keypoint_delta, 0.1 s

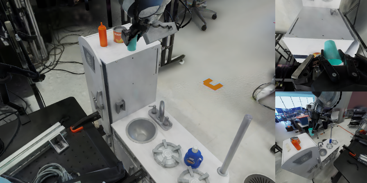R -25 460 809, -34 85 40, -77 0 -64, 46. Camera 924, 0 67 74, 100 0 0

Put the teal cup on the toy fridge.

R492502543471501472532501523
